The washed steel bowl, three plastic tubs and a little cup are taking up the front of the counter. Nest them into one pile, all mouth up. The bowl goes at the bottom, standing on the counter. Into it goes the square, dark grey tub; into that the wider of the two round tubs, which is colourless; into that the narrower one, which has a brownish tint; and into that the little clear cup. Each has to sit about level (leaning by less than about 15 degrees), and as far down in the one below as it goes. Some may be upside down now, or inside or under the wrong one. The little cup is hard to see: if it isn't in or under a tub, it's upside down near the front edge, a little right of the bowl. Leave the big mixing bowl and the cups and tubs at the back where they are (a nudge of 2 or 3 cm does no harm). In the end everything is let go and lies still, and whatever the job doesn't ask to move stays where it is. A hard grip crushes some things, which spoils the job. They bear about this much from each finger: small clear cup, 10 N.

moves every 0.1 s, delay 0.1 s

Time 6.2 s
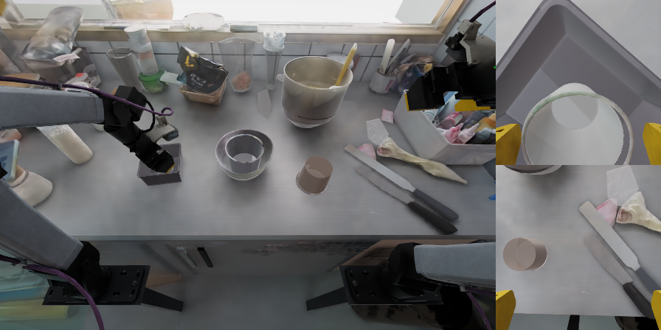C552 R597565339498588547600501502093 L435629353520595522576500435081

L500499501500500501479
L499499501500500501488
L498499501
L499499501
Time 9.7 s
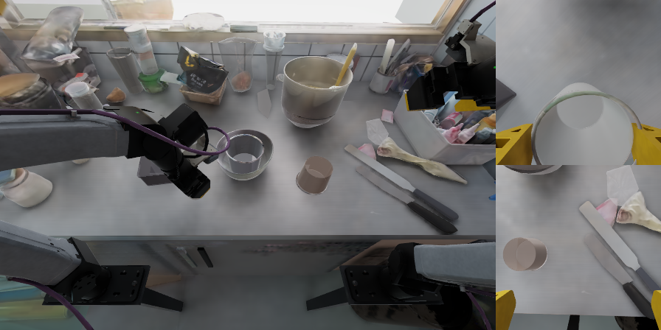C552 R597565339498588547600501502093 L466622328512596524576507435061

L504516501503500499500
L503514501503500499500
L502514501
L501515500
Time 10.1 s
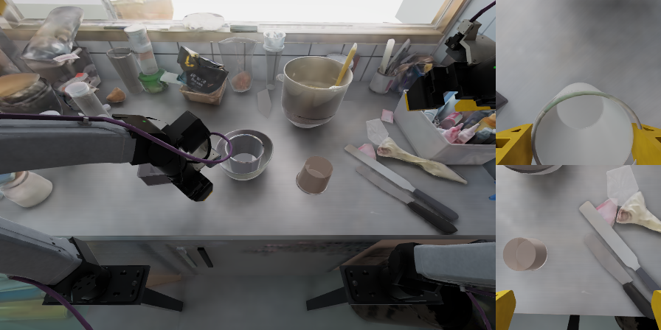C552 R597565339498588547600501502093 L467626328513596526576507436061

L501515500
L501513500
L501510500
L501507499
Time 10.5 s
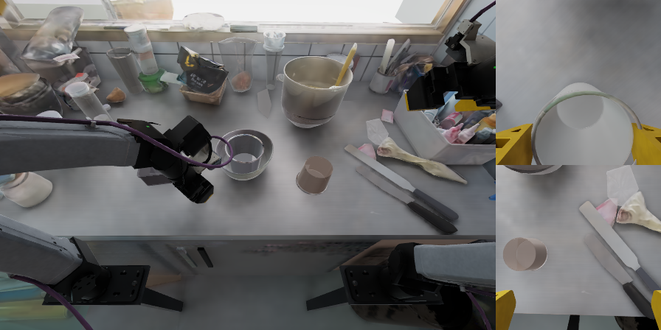C552 R597565339498588547600501502093 L467628328513596526576507436061

L500506499
L499507498
L499505499
L500502500
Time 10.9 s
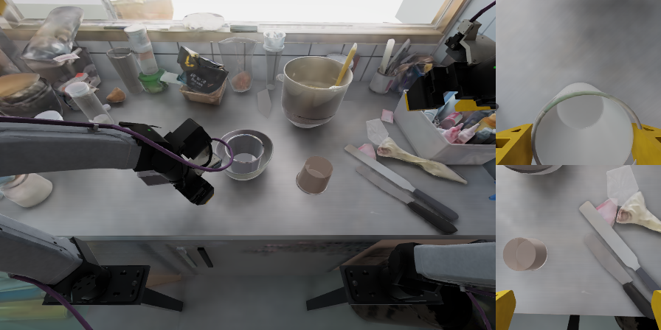C552 R597565339498588547600501502093 L467630328513596526576507436061

hold
hold
hold
L498501498
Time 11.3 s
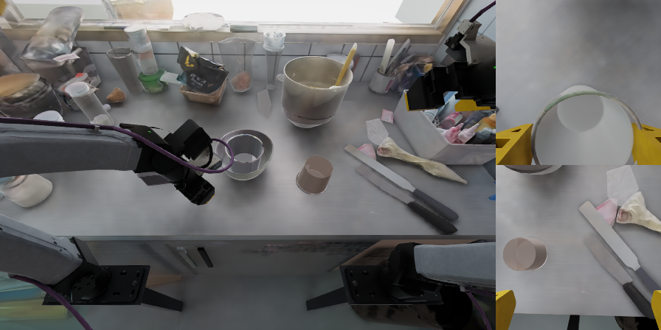C552 R597565339498588547600501502093 L468630328514595528576508436061

L498501498
L499500498
L499500498
L500500498
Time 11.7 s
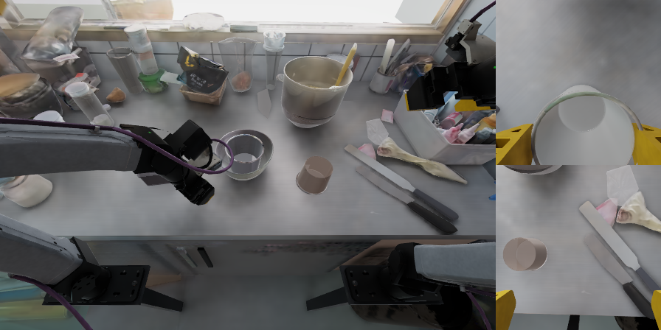C552 R597565339498588547600501502093 L468630328513595528576509436061

L499500498
L499500498499500500518
L499500498499500500518
L500499499499500500510
L501498500
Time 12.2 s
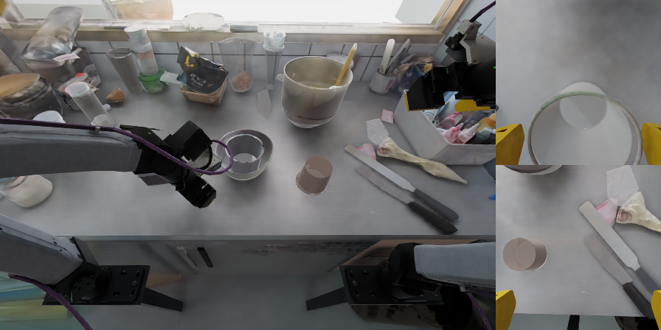C552 R597565339498588547600501502093 L467631328513595528576509436077

L501498500
L501498500
L501498501
L501497501
L501497502
L502497502
L502497502
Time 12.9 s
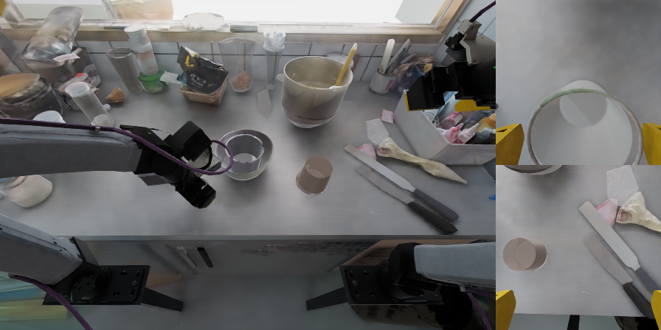C552 R597565339498588547600501502093 L467631328512595527576509436077

L502497503
L502497503
L502498502
hold
hold
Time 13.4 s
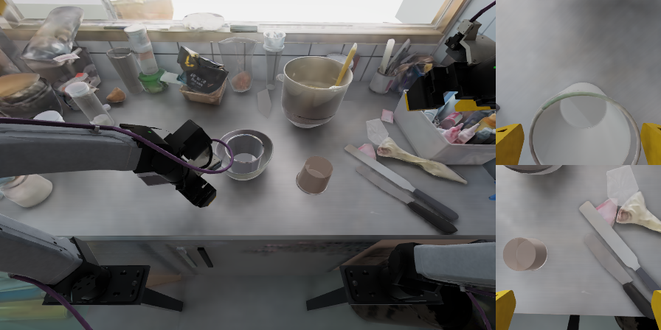C552 R597565339498588547600501502093 L467630328513595528576509436077

hold
R489506504499498500460 L500490500
R478512508499496500460 L500480500
R467518512498494501460 L500473500
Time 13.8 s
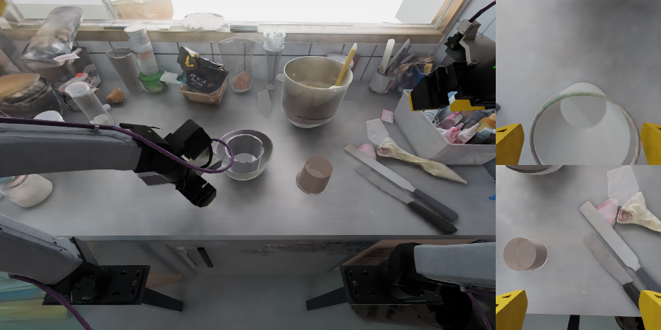C552 R595565339498588547600501503065 L467629328512595528576509436077

R465521515498495501469 L499471499
R465520517499497500478 L497473497
R477516515500499500493 L496482495
R477517516500499500500 L488487498499496501500
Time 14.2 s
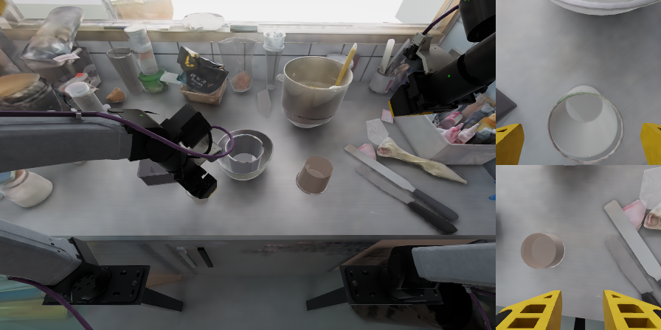C552 R582572342492590543599502514024 L469621330514595529576508436077

R475517517500499500500 L481490502500493500500
R467521518500497500500 L476488507501490499500
R474517515 L480490507501491499500
R476517515500499500500 L478493509501490499500
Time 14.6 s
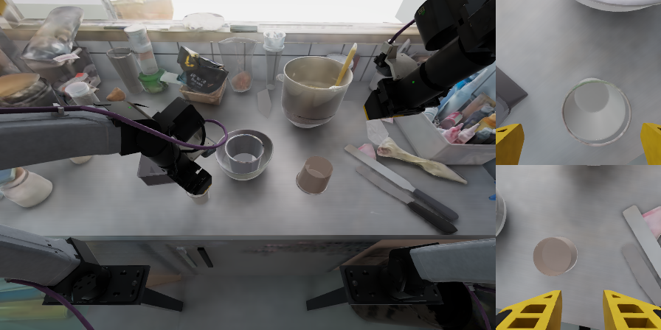C552 R573577346489591541598502520024 L465617330513595530580508441077

R473517516500499500500 L475494510501488499500
R465521517499496500500 L469493514501485498500
R473519514 L476494510501489498500
R475519515499498500500 L476497509501489498460
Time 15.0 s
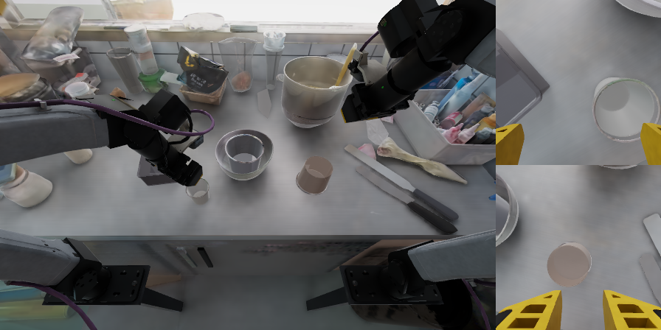C552 R563582349487591539597503525024 L457615334510594532587507451077

R473518515500498500500 L475498510501488498460
R465522516500496500500 L469499513502485498477
R473518513 L476500509501489499500
R473518514500498500500 L477501508502489498500
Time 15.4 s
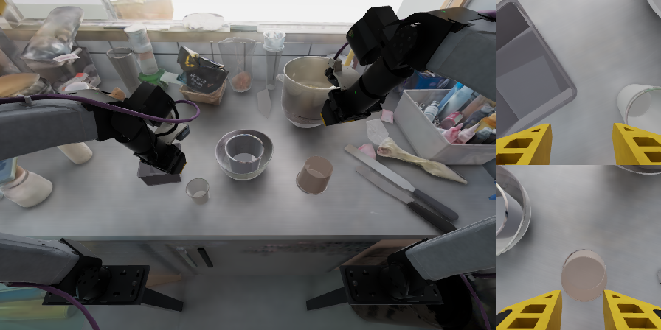C552 R554587353485592537595504531024 L450614338507594534593506463038

R472519515500497500500 L475503510502488498500
R464523517499495500500 L469503513502485498500
R471517514499497500500 L476504510502489498500
R470512516501497501500 L478505510503489498500
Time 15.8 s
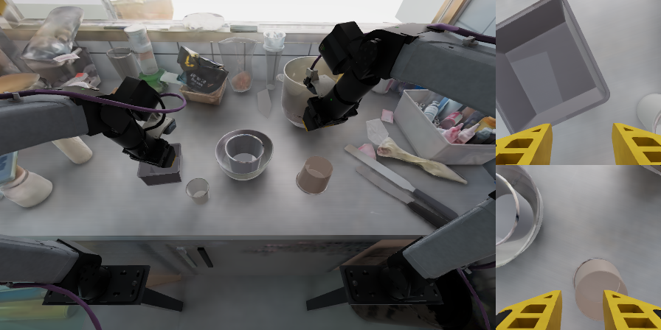C552 R545595356484593533593504536024 L442613342504594535597506475037

R467507518502496503500 L477506513503488497500
R460509521503495503500 L471507516504485497500
R468509516502496503500 L478507514504489498500
R468512515501497502500 L480510514503489498500
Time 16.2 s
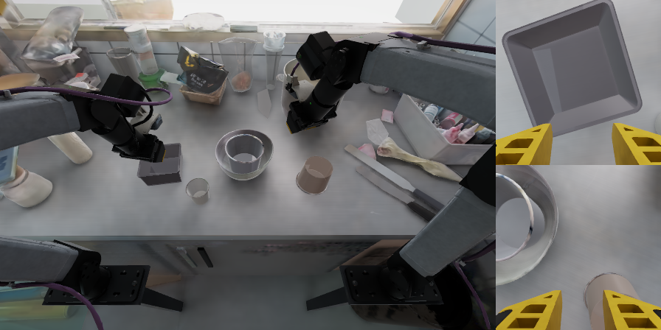C552 R536600360482593531591504541024 L434613345500593537599505488037

R466511515501498503500 L478512515503488497500
R461512518501497503500 L474514516503486497500
R466512514501498503500 L478515514502489498500
R472510512 L485517512501491498500
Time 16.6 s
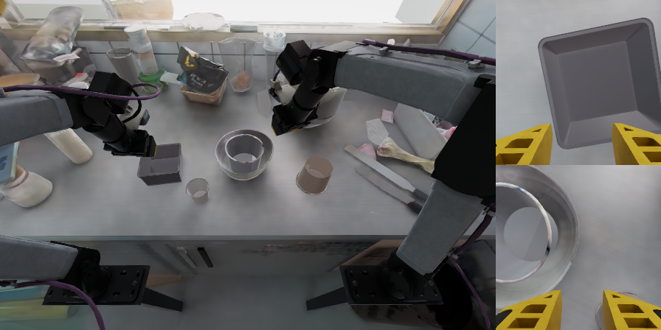C552 R527606363481594529589505545024 L427614348497592539600503501037

R477507511 L488517511501493498500
R477505511501501503500 L488517510502493498500
R479505510 L489516508502494498500
R482506508 L491515507502495498500
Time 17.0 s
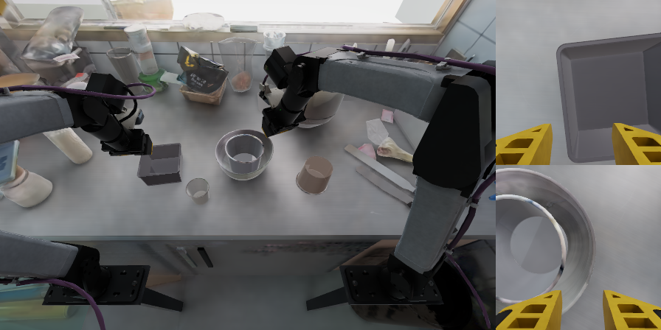C552 R521609366479593529589506545024 L423616351495592539600502508037

R485505507 L493514507501495499500
R486504507 L494514506501496499500
R486503507 L493514506501496499500
R485503507 L492514506501496499500
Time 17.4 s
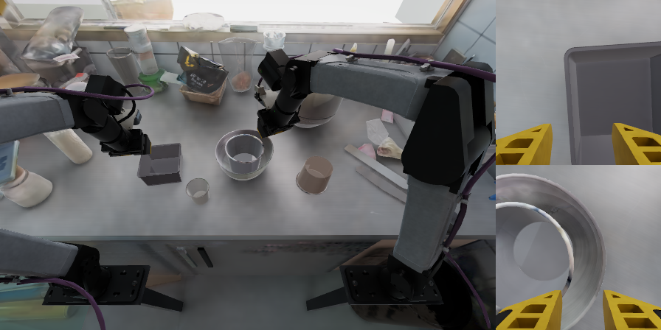C552 R518611367479594529589506545024 L422617352494592540599501512037

R487503506 L492514505501496499500
R489502505 L495514503500497499500
R492501505 L496512502
R493500505 L497512502
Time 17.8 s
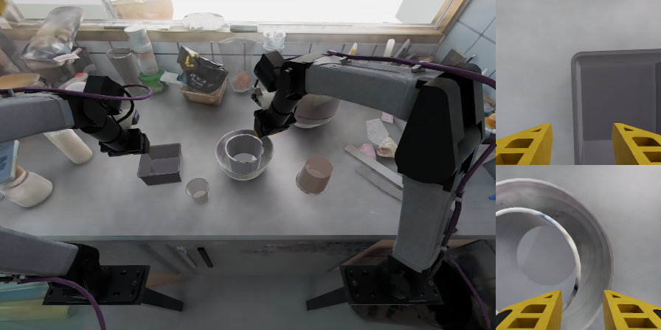C552 R516612367479593528589506545024 L420618353494591540599500515037

R494500504 L497511502
R494500504 L497511502
R494500504 L498510501
R495500504 L499505502
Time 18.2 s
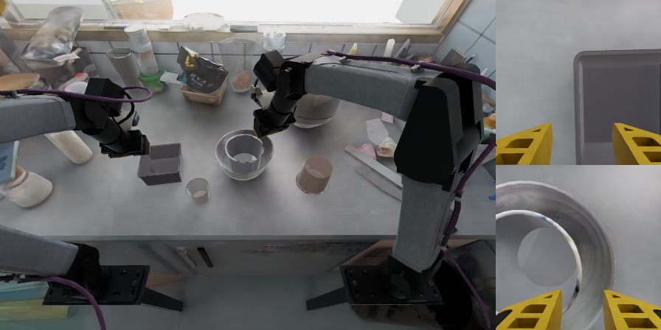C552 R515612368478593529589507545024 L420620353493592540599501516037

R497501502 L501501502
hold
hold
hold
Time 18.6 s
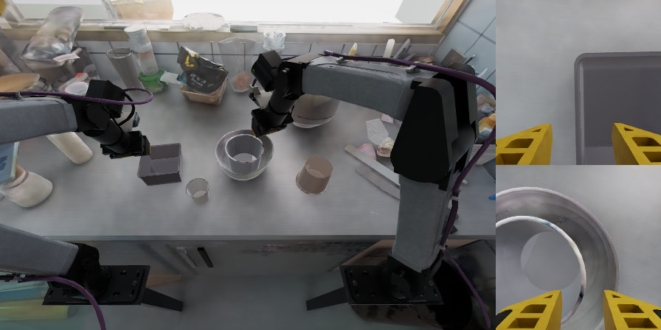C552 R514612368478593529589507545024 L419620353493591540599500516037

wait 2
R491501494501495498500 L500505503
R481502488502490497500 L500510507
R469504480503485496500 L500515507
R464505476504481496500 L500517505
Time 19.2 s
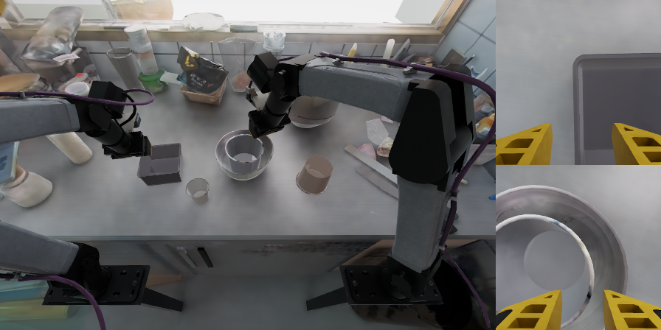C552 R511612366478593530588505548024 L420622354494592540599500516037

R470505481504482496500 L499513503
R471505483504482495500 L500512504
R471505484505482495500 L500512505
R474505486504484495500 L500511504
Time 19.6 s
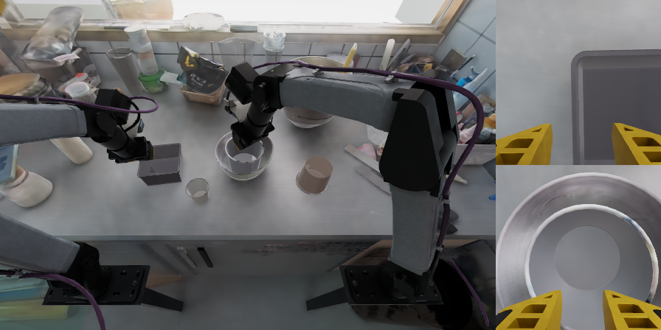C552 R499614359476593528578501562024 L420627354494592539599500516037

R476506484503484495500 L499514503
R479507487503485496500 L499517503
R489509492503489496500 L499513503
R496510496502493497500 L500507503
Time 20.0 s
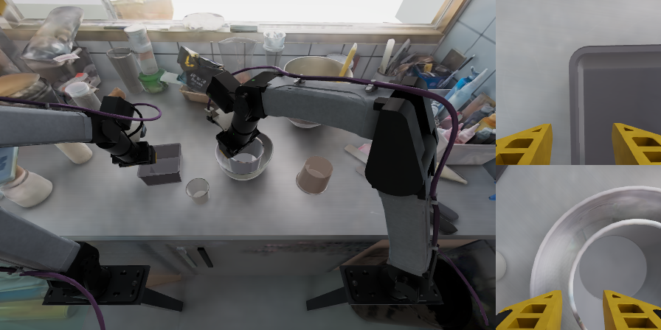C552 R490616353475593527568497573024 L420633354494592539599500516037

R500510500501496498500 L500499505
R503512501501497498500 L500497505
R505515500500497497500 L499498503
R506518499499497497500 L499499502
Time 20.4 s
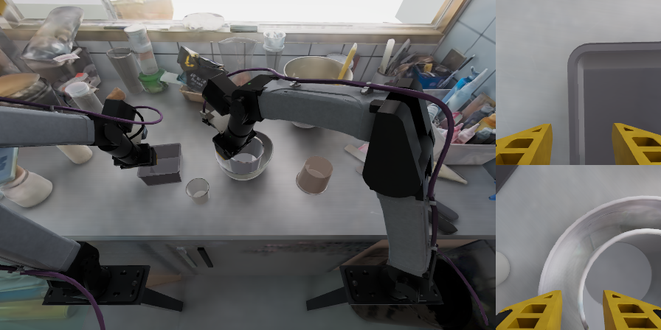C552 R488616353474592529566496575024 L420634354494592539599500516037

R507522498499498496500 L500499502
R507526497499498496500
R507526497498498496500
R506524497498498497500
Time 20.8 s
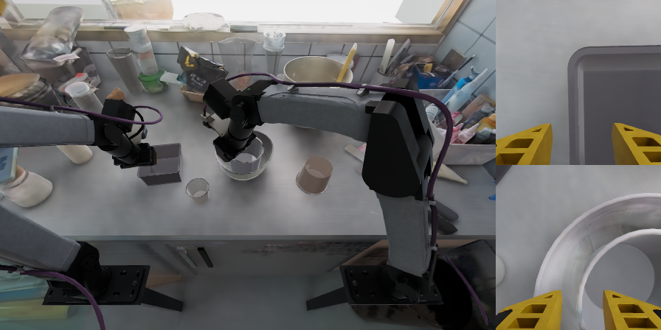C552 R488620354474592529566495575024 L420634355494591540599500516037

R505521498499498498500
R506520498499498498500
R506520497499498497500
R506519498499498497500
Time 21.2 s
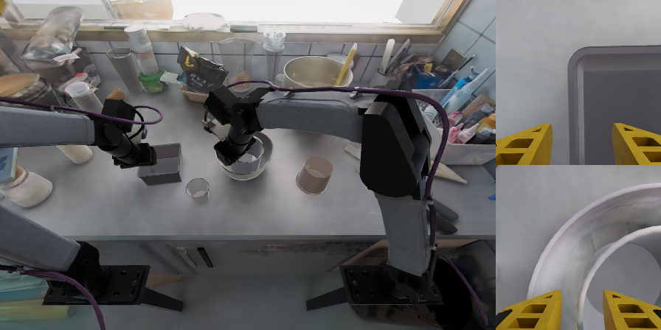C552 R488623354474592529566495575024 L420634355494591540599500516037

R506518497499498497500
R507516497498498497500
R507513496498498497500
R507512496498498497500
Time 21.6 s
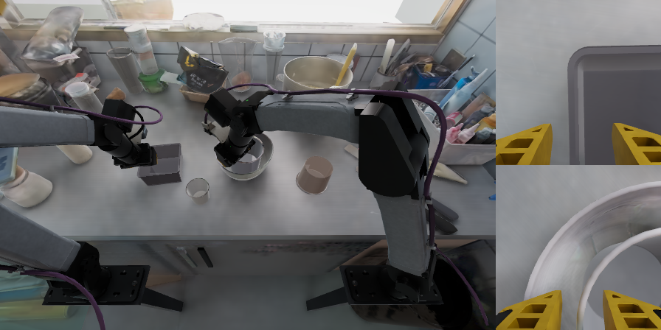C552 R488625354474592529566495575024 L420634355494591540599500516037

R507512496498498497500
R507512496498498497500
R507510497498498497500
R505507498499498498500
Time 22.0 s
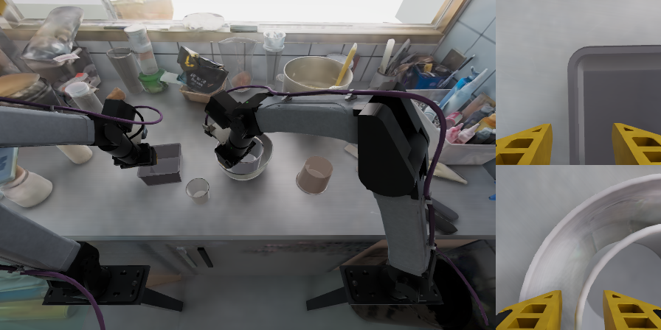C552 R488626353474592529566495575024 L420634355494591540599500516037

R505506497
R504505496
R502502497
hold
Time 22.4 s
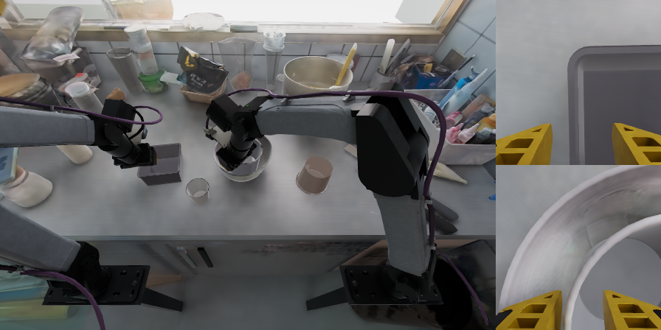C552 R489628353476593528564494576024 L420634355494592540599500516037

R500498500
R500498500
R499498499
R499498499
R500498499
R500498500
R500498500
R500498500
R499497501
R499497501
R498497499500500500495 L499499500500499500495
R496497498500500501495 L499499501500499500495
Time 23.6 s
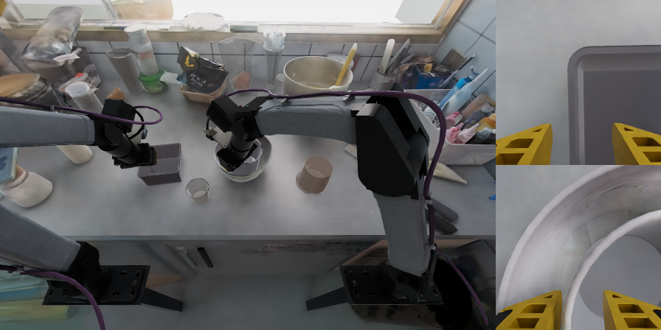C552 R490629352476593527564494577023 L420634355494591540599500516036

R496497499500500501490 L500499501500500500490
R496497501501501501490 L500500500500500500490
R496497501501501501491 L500501499500500500490
R496497501501501501494 L500501499500500500490
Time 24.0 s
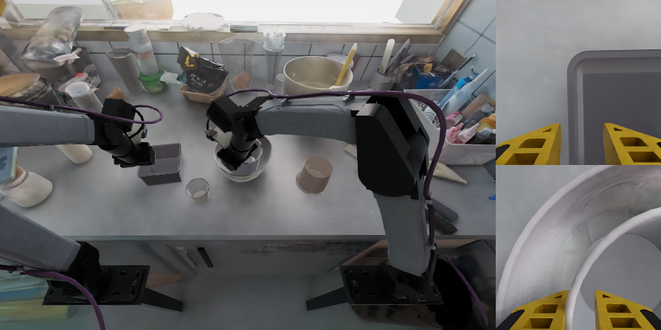C552 R490629352477593527564494577011 L420633355494591540599500516024

R496497500500501501495 L500501499500500500490
R496497500500500501495 L500501499500500500491
R496497500500500501495 L500501499500500500493
R497498500500501501495 L500501499500500500495
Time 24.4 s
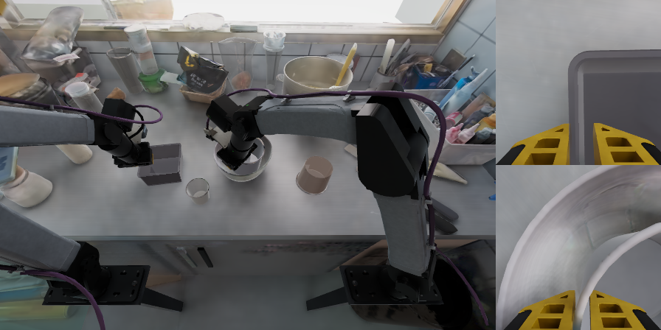C552 R490628352476593527564494577005 L420633355494591540599500516007

R497499500500501501505 L500501499500500500495
hold
hold
hold
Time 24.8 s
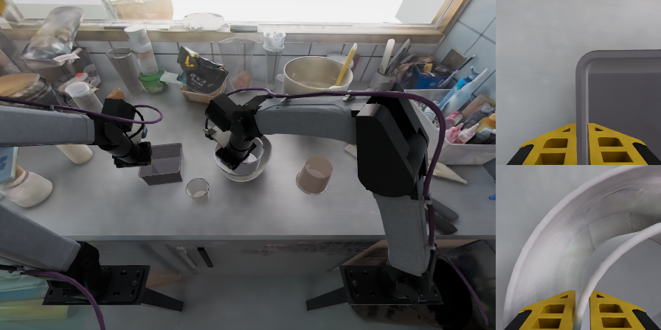C552 R489628352476593527565494576005 L420633355494591540599500516003

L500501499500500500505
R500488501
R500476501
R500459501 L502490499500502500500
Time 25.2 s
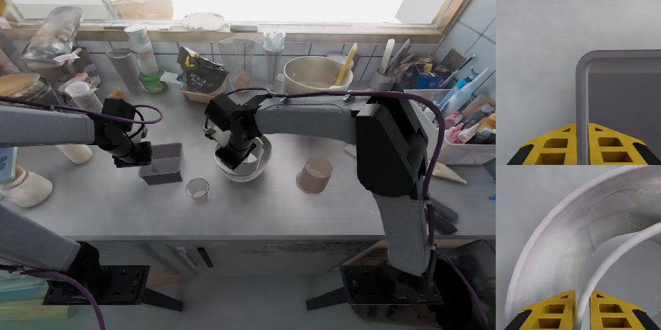C552 R489627352476593527565494576005 L420633355494591541599500516003

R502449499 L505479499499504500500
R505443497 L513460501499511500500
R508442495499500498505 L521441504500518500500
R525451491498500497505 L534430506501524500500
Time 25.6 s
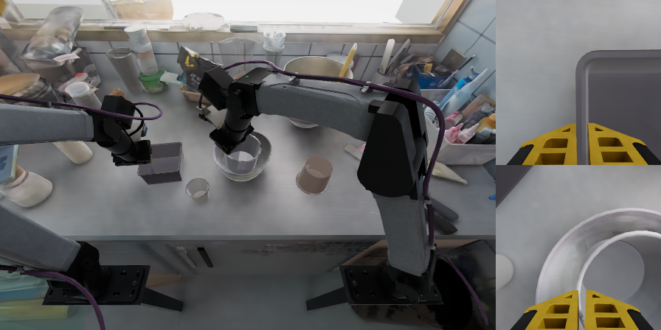C552 R486610354473591530565494576000 L420630356494592540599500514003

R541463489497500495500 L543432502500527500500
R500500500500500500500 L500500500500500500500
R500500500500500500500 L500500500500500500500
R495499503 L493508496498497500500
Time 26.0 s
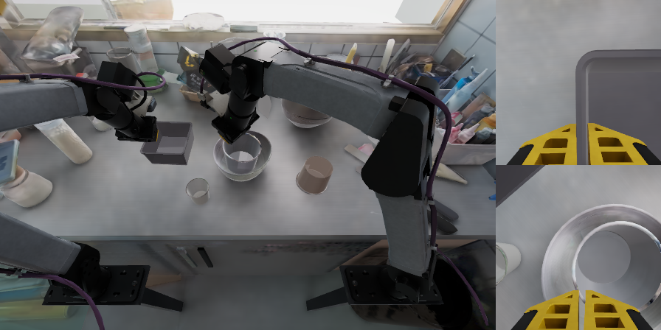C552 R489602353475592529565494575000 L429616361502589545600499498003

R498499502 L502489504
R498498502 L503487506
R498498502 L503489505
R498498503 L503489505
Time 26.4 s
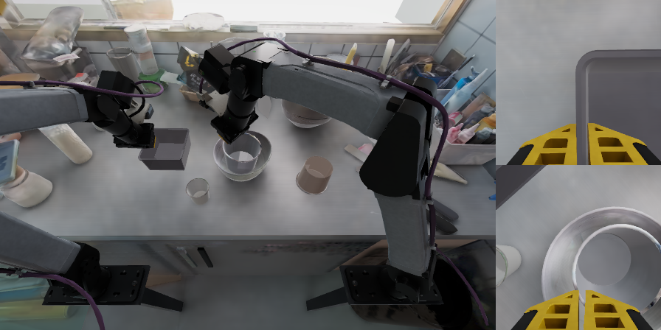C552 R489602353475592529565494575000 L427618360501590543600499500003

R498498503 L503489504
R499499502 L502492503
R499500502 L501496499
R499500502 L500500497
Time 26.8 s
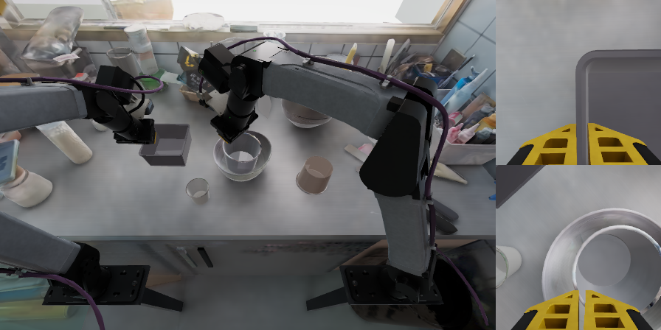C552 R489602354474592529565494575000 L428615362502589546600499499003

L500500497
hold
hold
hold
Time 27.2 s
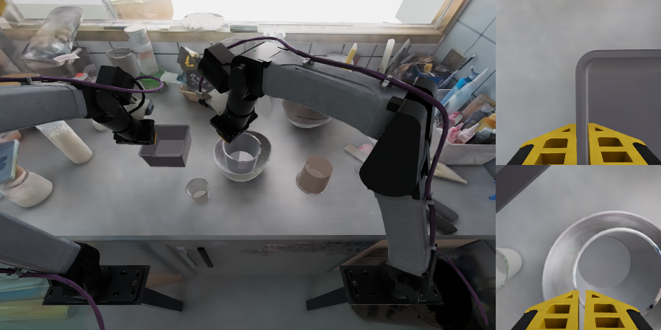C552 R488602354474592530565494575000 L428616362502590545600499499003

hold
R501502500
R502507498500495499526
R503512497500490499526
R505521495500484499516
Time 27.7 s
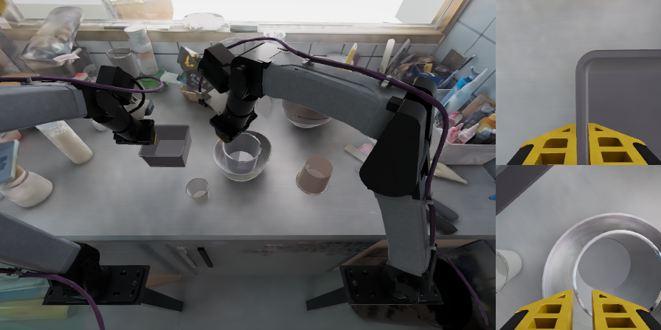C552 R488603354473592530565494576016 L428616361502590544600499499003

R504521493501479500500
R503516495503478503500
R501507498505478506500
R497498500506484508500
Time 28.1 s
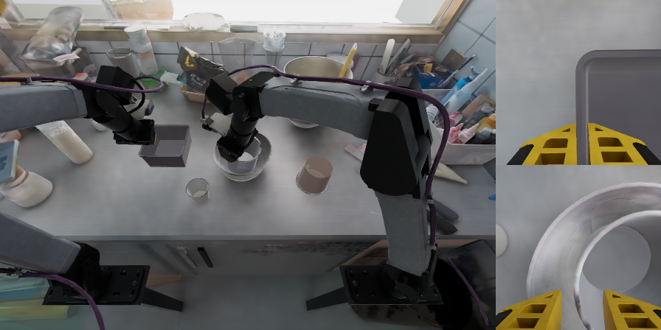C552 R491619351475595521551494586025 L428616361502590544600499499003

R495493502506489508500
R494490502505493507500
R495490501504495506500
R497493501503497506500
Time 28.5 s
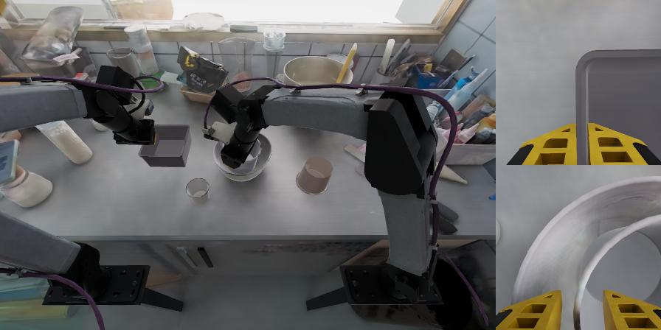C552 R490624351471594520543494590025 L428616361502590544600499499003

R499497500503497505500
R500495499502497504500
R499493500502498504500
R498491501502498504500
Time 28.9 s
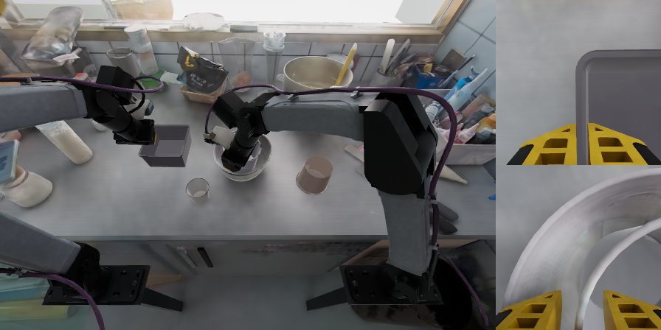C552 R490627351470593521542494590025 L428616361501590544600499499003

R499494500502498504500
R501497499501498503500
R501498499501498503500
R501498499501498503500
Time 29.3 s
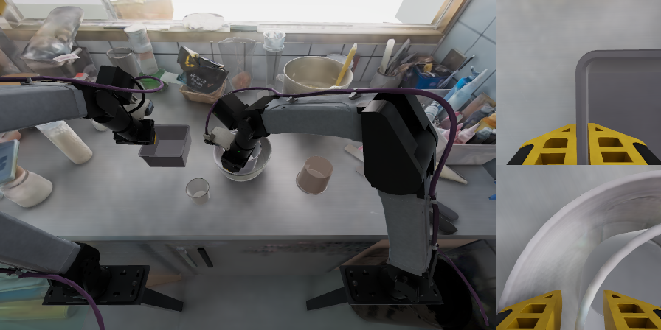C552 R490629351469592522542493590025 L428616361501590544600499499003

R501497499501498502500
R501495498
R501494497
R501494497500498501495
